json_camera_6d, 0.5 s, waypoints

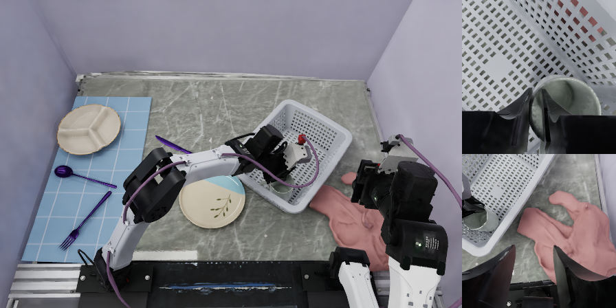R 317 71 759, 7 -41 91, 99 10 -4, 46. L 164 66 999, 74 25 62, 14 85 -51, 11. Camera 961, 2 -52 -86
{"right": {"position": [0.317, 0.071, 0.759], "rotation": [0.077, -0.907, -0.414, 0.994, 0.101, -0.035], "gripper": 0.046}, "left": {"position": [0.164, 0.066, 0.999], "rotation": [0.653, -0.469, -0.594, 0.143, 0.847, -0.512], "gripper": 0.011}}

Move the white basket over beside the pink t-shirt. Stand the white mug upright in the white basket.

{"right": {"position": [0.317, 0.072, 0.758], "rotation": [0.073, -0.911, -0.406, 0.995, 0.096, -0.038], "gripper": 0.046}, "left": {"position": [0.164, 0.066, 0.999], "rotation": [0.654, -0.465, -0.596, 0.140, 0.849, -0.510], "gripper": 0.000}}
